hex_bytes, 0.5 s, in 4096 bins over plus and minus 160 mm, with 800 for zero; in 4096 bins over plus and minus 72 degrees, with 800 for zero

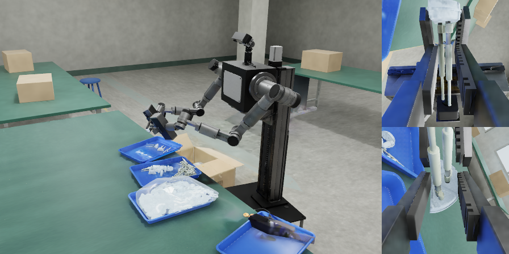R -247 699 1880, -17 19 -97, -55 -83 -6, 19. L -226 684 1874, -56 30 77, -52 -85 -5, 13. Camera 864, 0 34 94, 100 0 0

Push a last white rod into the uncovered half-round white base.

800800800800800800FFF87B7AF63F822810851E48
